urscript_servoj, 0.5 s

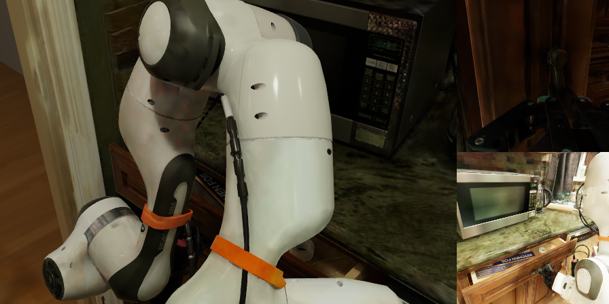R joints 8 39 37 -138 -103 94 76, 449 169 -128, 72 -56 -41, -32 25 -91, 12. Camera -357 15 671, 81 10 -57, 12 -99 0
servoj([0.1350, 0.6801, 0.6452, -2.4001, -1.8064, 1.6478, 1.3305])
rq_move(221)

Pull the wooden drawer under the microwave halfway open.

servoj([0.2561, 0.7106, 0.7325, -2.3978, -1.6482, 1.5599, 1.3817])
rq_move(255)
